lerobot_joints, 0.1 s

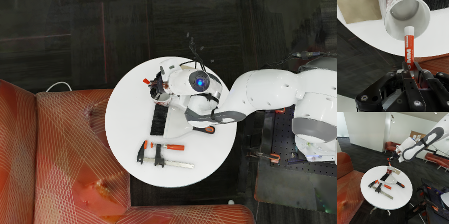R joints -7 30 -2 -120 1 182 2, 700 -120 177, 51 -11 -85, 22 97 1, 16. Camera 578 179 1422, 3 -16 -99, -99 -15 -1
{"j1.pos": -7.1, "j2.pos": 30.1, "j3.pos": -2.2, "j4.pos": -119.7, "j5.pos": 1.2, "j6.pos": 181.8, "j7.pos": 2.1, "grip.pos": 18}

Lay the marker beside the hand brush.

{"j1.pos": -6.2, "j2.pos": 27.2, "j3.pos": -3.2, "j4.pos": -121.4, "j5.pos": 0.9, "j6.pos": 179.0, "j7.pos": 2.2, "grip.pos": 0}
